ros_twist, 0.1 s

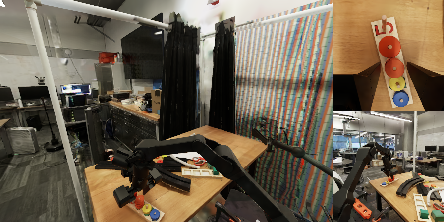R 459 228 53, 27 -2 -96, -6 -100 0, 48. Camera 49 460 524, 69 -68 -24, -71 -71 -2

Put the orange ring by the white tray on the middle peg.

twist: {linear: {x: -0.024, y: 0.004, z: 0.035}, angular: {x: 0.00, y: 0.00, z: 0.00}}
gripper: {position: 0.049}
